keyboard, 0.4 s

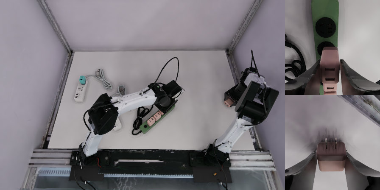R 500 926 473, 13 99 8, 54 -1 -84, 41. L 96 863 399, 30 92 24, 66 -2 -75, 26. Camera 945, -2 87 49, 100 3 0

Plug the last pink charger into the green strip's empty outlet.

R> d1 r1 x41 L> f6 j1 x26
